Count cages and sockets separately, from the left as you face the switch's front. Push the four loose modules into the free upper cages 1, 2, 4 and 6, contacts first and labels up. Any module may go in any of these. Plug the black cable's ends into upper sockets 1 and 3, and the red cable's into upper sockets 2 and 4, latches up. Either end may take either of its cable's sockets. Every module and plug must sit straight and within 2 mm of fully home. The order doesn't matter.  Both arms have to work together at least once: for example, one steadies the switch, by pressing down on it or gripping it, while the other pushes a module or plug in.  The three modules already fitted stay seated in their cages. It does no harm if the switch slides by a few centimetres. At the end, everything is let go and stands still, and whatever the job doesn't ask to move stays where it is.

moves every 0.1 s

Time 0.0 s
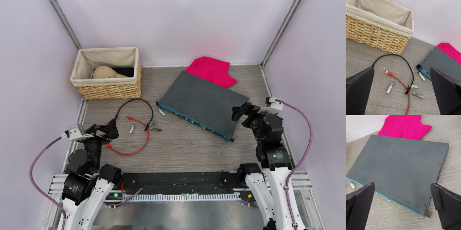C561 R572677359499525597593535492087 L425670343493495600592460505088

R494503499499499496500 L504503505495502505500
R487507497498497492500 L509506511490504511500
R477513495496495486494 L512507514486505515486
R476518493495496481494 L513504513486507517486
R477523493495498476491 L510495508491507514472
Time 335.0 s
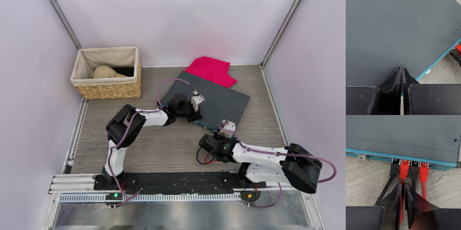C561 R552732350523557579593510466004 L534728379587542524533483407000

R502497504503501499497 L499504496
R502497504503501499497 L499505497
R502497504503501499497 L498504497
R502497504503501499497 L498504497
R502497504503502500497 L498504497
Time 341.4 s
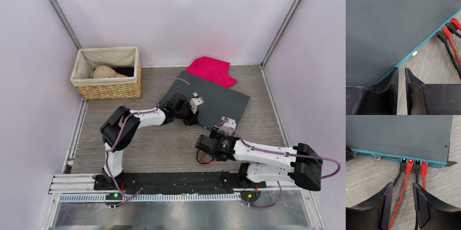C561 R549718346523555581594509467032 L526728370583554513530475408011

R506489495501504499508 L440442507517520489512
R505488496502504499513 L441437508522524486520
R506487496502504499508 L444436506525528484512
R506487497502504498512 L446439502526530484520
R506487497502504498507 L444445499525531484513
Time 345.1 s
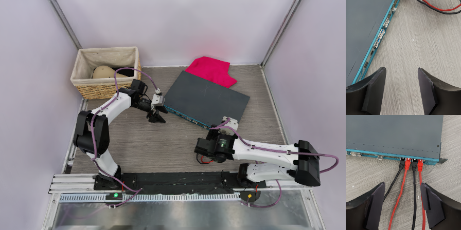C561 R549710343526553581593509464055 L488709368589542483483496401049

R491504506500501499492 L501506520505499502487
R482509513501503498492 L502511539510497503487
R468516524502506496477 L502517557515496504476
R455518534504508496482 L501520564519496505485
R444517541506509498471 L501519568521496506477
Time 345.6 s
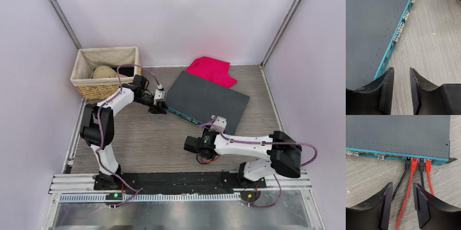C561 R541718348536552577591497459028 L488714382588546490486505401021

R442516544508510500482 L502517569522496506486
R448516543509509501480 L502519563521496505480
R455519541509509500491 L501522556519497505489
R471522533508506501490 L500525539515498503500
R483523528507504502500 L500524526511498502500
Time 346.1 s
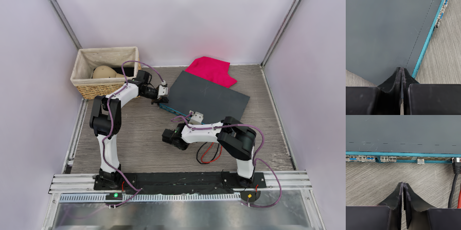C561 R525729362545547576587496451000 L489723401586551500488521403000

R495518523506502503500 L499518515509499501500
R499513523505501502500 L499514509506499501500
R502509519503500500500 L499515504504499501500
R501506515 L498518501
R500503510 L497519499
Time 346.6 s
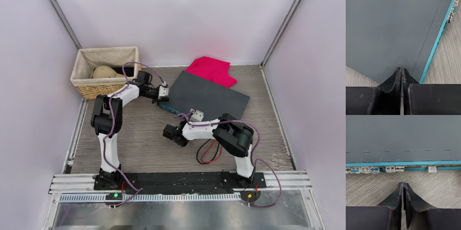C561 R525733368545547576586501449000 L490725404586550504489527404000

R500502506 L498518499
R500502504 L498516499
R501501504 L498513500
R502501504 L498512499
R502501503 L497512499
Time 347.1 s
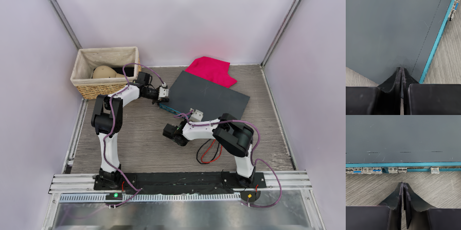C561 R524733369544546577586501449000 L490726404586550504489527404000

R502501503 L497512498
R501501501 L497512498
L498510499
L499506500
L499505500
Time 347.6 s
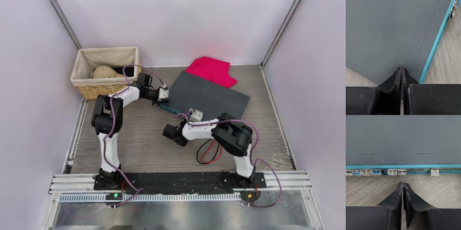C561 R525733369545545577586500450000 L489728404586551505489528405000

L499505499
L499505498
L499504497
L499504497
L499504497
L499504497
L499504497
L499504497
L499504497
R501500502 L499504497
R503500504500502501500 L499504497
R504500506 L499504497
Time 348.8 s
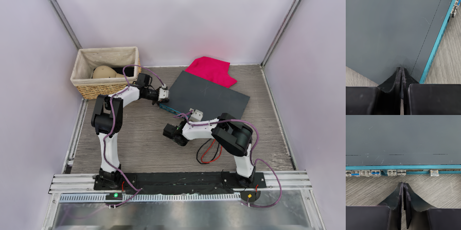C561 R525733370546545577586500449000 L489728405586550506489529405000

R505500508 L499504497
R504500508501502501500 L499504497
R502500507 L499504497
R501500506 L499504498
R501500506501501501500 L499504497
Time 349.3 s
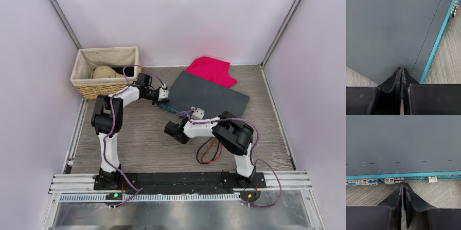C561 R527733372548545576585499447000 L489728405586550506489529405000

R502499506 L499504497
R503499507 L499504497
R503499507 L499504497
R503499507 L499504497
R503499507 L499504497
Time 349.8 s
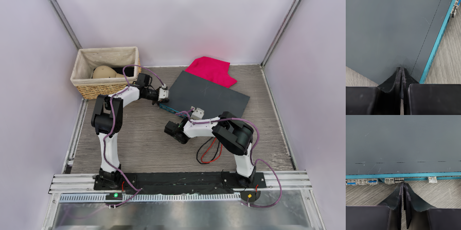C561 R527733372548545576585498448000 L489728405586550506489529405000

R503499507502502502500 L499504497
R503499507502502502500 L499504497
R503499507502503502500 L499504498
R503499506502502502500 L499504497
R503499506502502502500 L499504497
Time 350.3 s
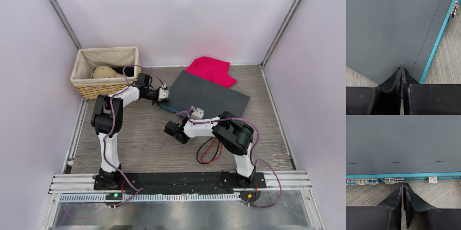C561 R527734372547545576585498448000 L489728405586550506489529405000

R503499506502502501500 L499504497
R503498506503502501500 L499504497
R503498506503502501500 L499504497
R503498506503502501500 L499504497
R503498506503502501500 L499504497
R500498502502501501500 L499504497
R497499498502500501500 L499504498
R496499498 L499504497
R495498498502499501500 L499504497
R495498500 L499504497
R496498501 L499504498
R498498503503500501500 L499504497
R499497505 L499504497
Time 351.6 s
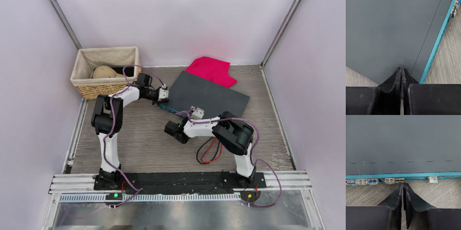C561 R527734372547545575585498448000 L489728405586550506489529405000

R500497507503501500500 L499504498
R502497510503501500500 L499504498
R503496511504502500500 L499504498
R505496513504502501500 L499504498
R505496512505503501500 L498504498
